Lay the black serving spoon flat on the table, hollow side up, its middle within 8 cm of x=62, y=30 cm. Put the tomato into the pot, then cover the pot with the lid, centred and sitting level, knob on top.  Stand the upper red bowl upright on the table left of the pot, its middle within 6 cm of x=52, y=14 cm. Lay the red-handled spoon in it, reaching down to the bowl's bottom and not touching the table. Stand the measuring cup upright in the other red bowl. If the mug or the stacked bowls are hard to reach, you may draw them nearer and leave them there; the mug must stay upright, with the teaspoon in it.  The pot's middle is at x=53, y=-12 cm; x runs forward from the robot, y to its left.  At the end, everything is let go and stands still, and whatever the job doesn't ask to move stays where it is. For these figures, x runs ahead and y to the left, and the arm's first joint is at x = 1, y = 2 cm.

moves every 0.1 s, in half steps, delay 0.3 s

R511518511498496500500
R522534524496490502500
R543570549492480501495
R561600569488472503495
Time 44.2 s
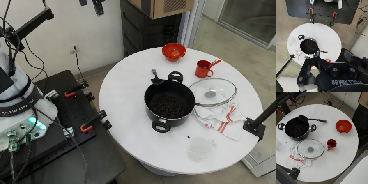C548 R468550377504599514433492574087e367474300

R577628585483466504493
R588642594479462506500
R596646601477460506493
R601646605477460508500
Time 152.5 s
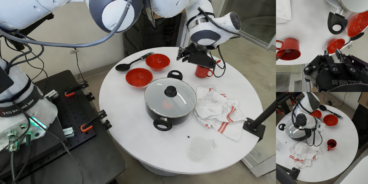C548 R561637433469581549407463502032e484529356

R589470475513616493500
R589474473511616491500
R590476471509616489500
R590482471509610487500
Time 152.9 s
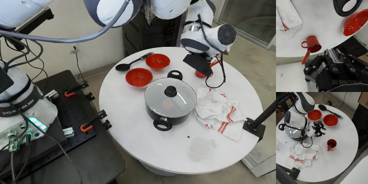C548 R580633432509574567422463551032e485523352

R592490470509606487500
R581504473509586489500
R569516473507568493500
R546522481505544494500
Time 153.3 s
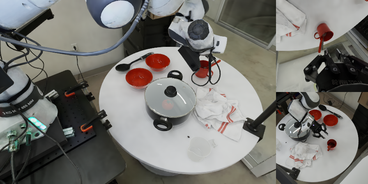C548 R594627430550568553459464584032e484524355

R530514487501526494500e481556550
R519506494501514494500
R513506487498510496500
R510508483498508498500
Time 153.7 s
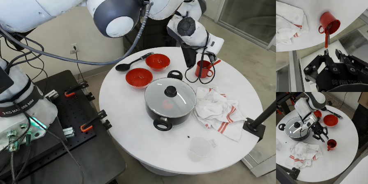C548 R602627428565565538486462591032e482534363

R504512484496506498500
R501510492
R496508498
R498504502
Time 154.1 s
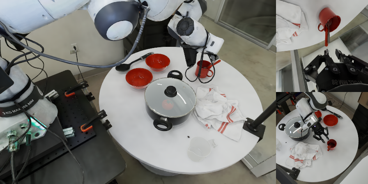C548 R605627427568564536489460591032e481537365

Re497496506
hold
hold
hold
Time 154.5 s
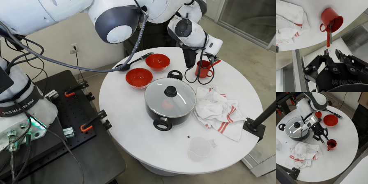C548 R605628427569564534490462592032e481539366

hold
R512514501
R522530500
R529540507
R533540516500502502500e464574552
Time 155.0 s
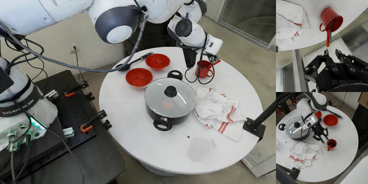C548 R605628426569564534490462592032e481540366

R532540524
R531544525
R526546523
R524546517
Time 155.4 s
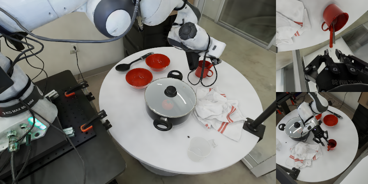C548 R610632426569564533491463592032e477544372

R517538508
R512530501
R506522499
R504516498
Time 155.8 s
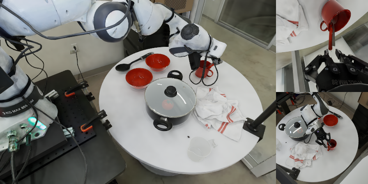C548 R613635429570564532492464593032e474555375

R505514494
R503514490
R503514488502498504468
R503512488500500502468
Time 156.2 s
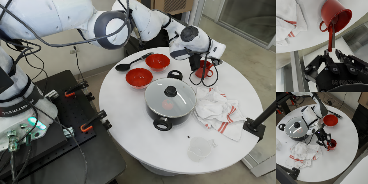C548 R614637431570563532491463593032e473561373

R503508492500500502472
R500504500500500500482
R498502502500500500486
R498502502500500500486
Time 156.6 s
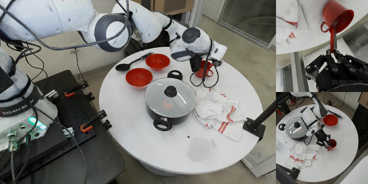C548 R614638429569564533491463592017e473562372

R498502500500500500486
hold
hold
hold
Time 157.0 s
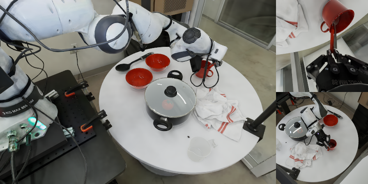C548 R614638429569564533491462592014e474563371

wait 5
R503480494
R507456487
R514426479
R521398472
R521380470
R518376468
R493386475495492510490
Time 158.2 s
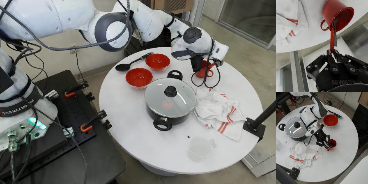C548 R616635428570563534490462592014e474559372

R468400482490480515490
R415422503481456526490
R371436518472436533490
R338444529466422539490
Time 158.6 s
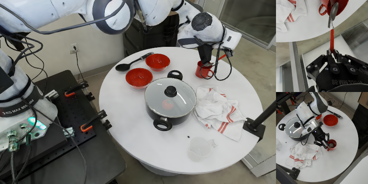C548 R620619425570562534488463592014e477544372

R318446529463416540490e456306477
R300458525460416538490e447330484
R290470522458416534490
R288492524459424524490
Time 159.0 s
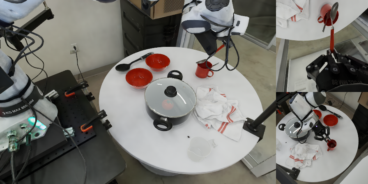C548 R609611430549575544463472588014e476523372

R290508524460430516490
R294526522461438508490
R301534519462444502490
R307536514464446500490
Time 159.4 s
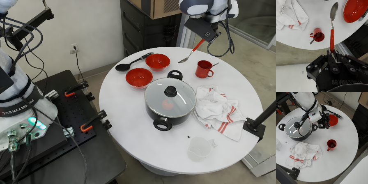C548 R582609438517589543432479570014e470506372

R316532508464448498490
R324528507466448494490
R330526506467450492490
R332526508469450493490
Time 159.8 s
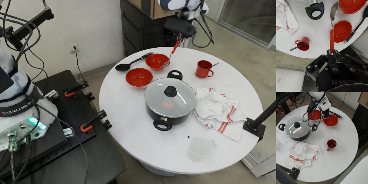C548 R553617447503596529413488548014e460499378

R336526511469450493490e425462526
R350526510471452493490
R362528509473456491490
R397532505481468494490
